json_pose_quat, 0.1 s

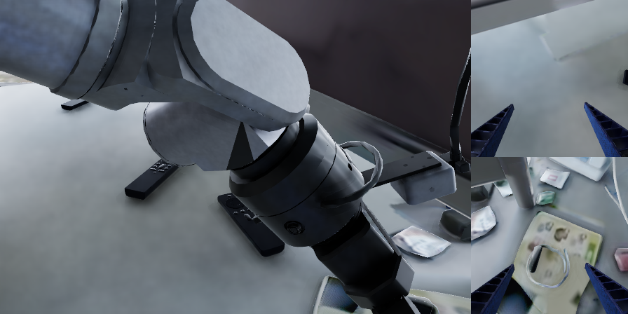R 509 -521 41, 66 -25 -71, -35 -94 0, 102. L 444 178 93, 69 -28 -67, -38 -93 0, 102. Camera 214 -710 348, 41 80 -43, 89 -45 1
{"right": {"position": [0.509, -0.521, 0.041], "rotation": [0.067, 0.910, -0.164, 0.376], "gripper": 0.102}, "left": {"position": [0.444, 0.178, 0.093], "rotation": [0.080, 0.896, -0.176, 0.400], "gripper": 0.102}}

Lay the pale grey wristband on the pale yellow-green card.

{"right": {"position": [0.490, -0.511, 0.073], "rotation": [0.066, 0.910, -0.161, 0.377], "gripper": 0.103}, "left": {"rotation": [0.081, 0.896, -0.175, 0.400], "gripper": 0.103}}
